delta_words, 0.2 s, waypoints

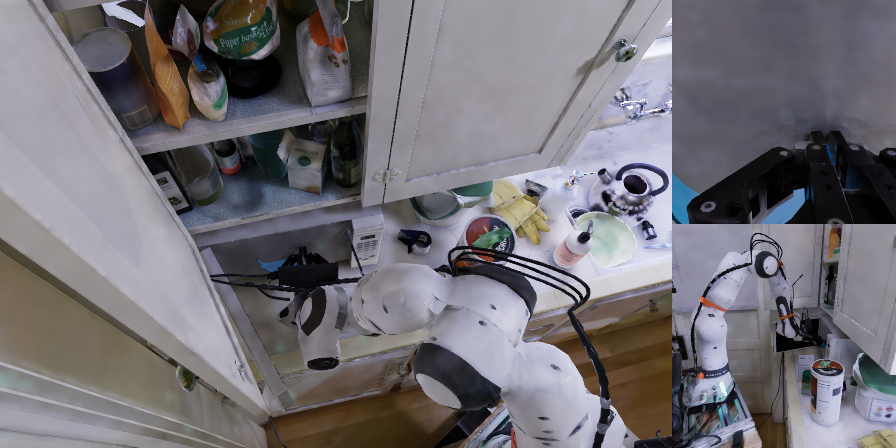R -88 1171 526, -19 35 92, 98 14 14, 4. Camera 1314, 0 89 45, 100 0 0

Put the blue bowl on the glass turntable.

R left 16 down 19 away 41 tipnear 1 tipright 1 close 4
